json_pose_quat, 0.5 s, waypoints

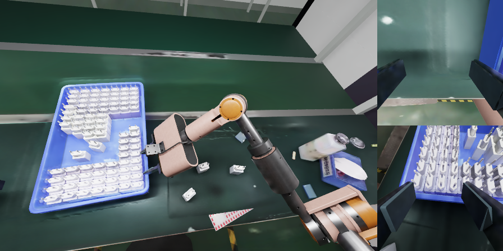R 481 -14 116, -12 67 -74, 99 17 0, 56. L 458 405 97, 3 -3 -100, 2 -100 3, 78. Camera 346 -63 572, 47 -17 -86, -13 -98 13
{"right": {"position": [0.481, -0.014, 0.116], "rotation": [0.279, -0.601, -0.712, -0.233], "gripper": 0.056}, "left": {"position": [0.458, 0.405, 0.097], "rotation": [0.016, 1.000, 0.008, 0.014], "gripper": 0.078}}

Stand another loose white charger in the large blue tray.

{"right": {"position": [0.403, -0.163, 0.090], "rotation": [0.312, -0.467, -0.808, -0.175], "gripper": 0.058}}
